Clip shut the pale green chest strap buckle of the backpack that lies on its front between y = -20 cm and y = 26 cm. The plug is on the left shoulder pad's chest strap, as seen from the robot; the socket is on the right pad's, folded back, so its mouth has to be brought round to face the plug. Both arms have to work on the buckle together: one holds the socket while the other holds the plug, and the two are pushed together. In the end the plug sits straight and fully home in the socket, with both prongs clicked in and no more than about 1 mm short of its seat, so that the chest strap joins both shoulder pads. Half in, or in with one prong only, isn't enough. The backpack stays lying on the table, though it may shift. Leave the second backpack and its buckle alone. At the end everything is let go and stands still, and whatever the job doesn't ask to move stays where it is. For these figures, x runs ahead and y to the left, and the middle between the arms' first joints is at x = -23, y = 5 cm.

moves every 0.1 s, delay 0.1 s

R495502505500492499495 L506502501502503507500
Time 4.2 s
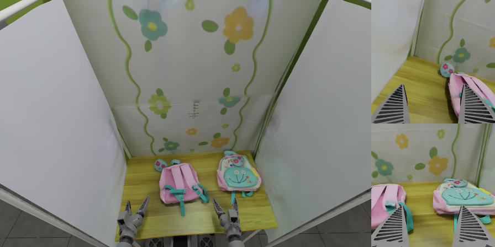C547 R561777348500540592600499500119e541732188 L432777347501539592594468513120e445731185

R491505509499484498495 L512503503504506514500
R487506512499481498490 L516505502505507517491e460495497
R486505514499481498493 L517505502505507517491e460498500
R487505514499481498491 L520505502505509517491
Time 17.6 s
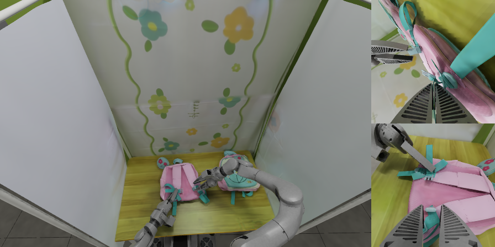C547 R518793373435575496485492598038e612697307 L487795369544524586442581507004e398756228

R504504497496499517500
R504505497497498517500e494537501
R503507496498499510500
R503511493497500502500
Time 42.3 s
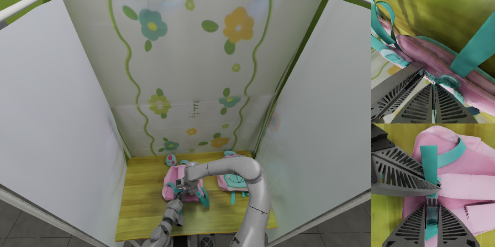C547 R511799368501599514490486599028e574675334 L498796369532537587424565500004e410765234

R495501499
R497502499
R498502499
R499502499
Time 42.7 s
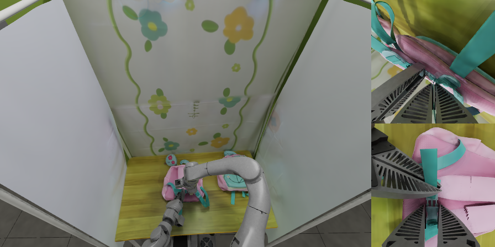C547 R510799367500599514490486599028e573675335 L498796369532537587424565500004e410765234

R499501499
R499501499
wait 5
L498500499
L495500499
L495500500
L495500500
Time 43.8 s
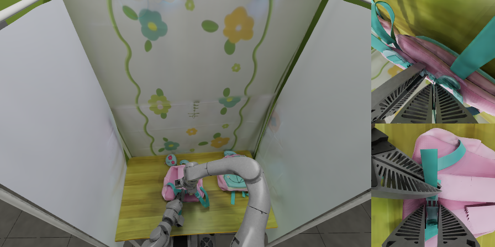C547 R510799367500599514489486599028e573675335 L498796368532537587424565500004e409764233

L494500500
L494501500
R500502500 L496501500
R500503501 L497501500
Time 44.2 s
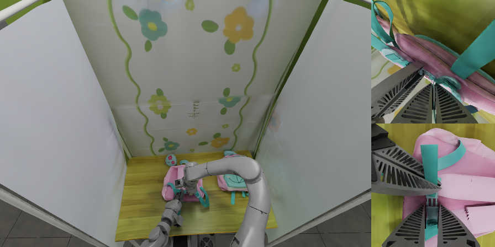C547 R509799367500599514489486599028e573675335 L497796368532537587424565501004e408764233

R499502501 L497500500
R499501501 L497500500
L497500500
hold
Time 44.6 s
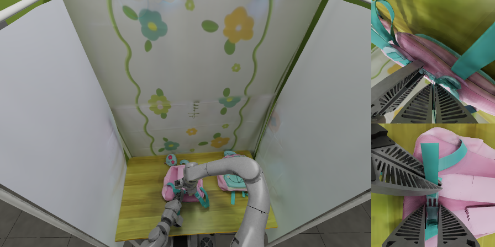C547 R509800367500599513489487599028e573676335 L496796368532537587424565500004e408764233

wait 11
R500502500 L501502500
R501503500 L501503500
R500504500 L500504500
R500505500 L501504501
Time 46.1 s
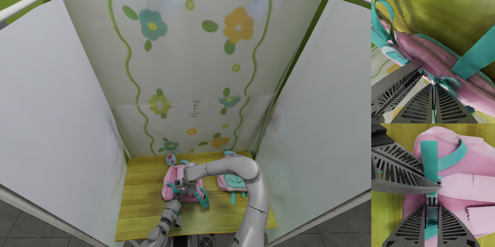C547 R509800367500599514490487599028e573676335 L496797368532537587424565500004e408764233

R501505500 L501503500
R501504500 L501502500
R501503500
hold
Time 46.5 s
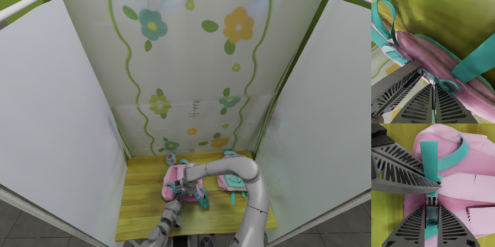C547 R509802367500599514490487599028e573677335 L496798368532537587424565500004e408764233

hold
hold
hold
hold
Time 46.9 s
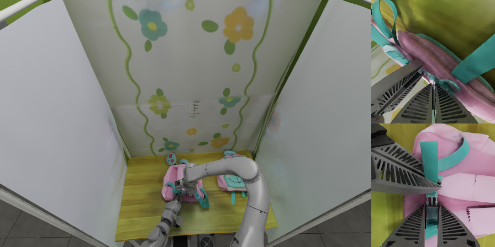C547 R509802367500599513490487599028e573677335 L496798368532537587424565500004e408764233

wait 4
R499500500
R498500500
R498500500
R497500500
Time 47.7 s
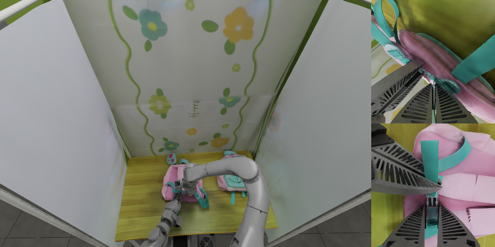C547 R509802367500599514489486599028e573678335 L496798368532537587424565500004e408764232

R497500500
R496499500
R496499500
R495499500
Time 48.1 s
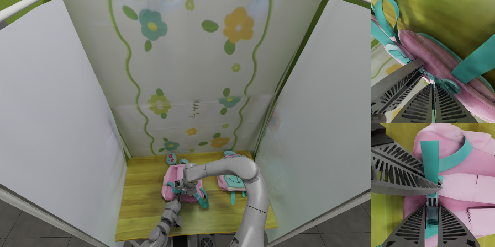C547 R509803367501599514489486598028e572678336 L496798368532537587424565500004e408764233

R496499500
R496499499
R497499499
R497499499
R497499499
R497499499
R497499499
R497499499
R497499499
R497499499
R497499499
R497499499
R497499499
R499499500
R501498500
R500498500
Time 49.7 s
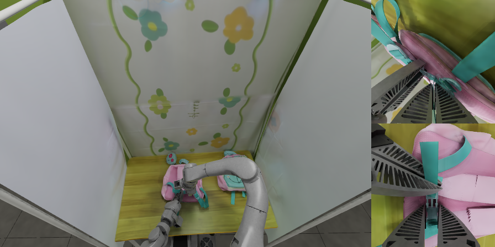C547 R509803367501599514489486599028e572678336 L496798368532537587424565500004e408764233

R500498499
R500497499
R500497499
R500498500
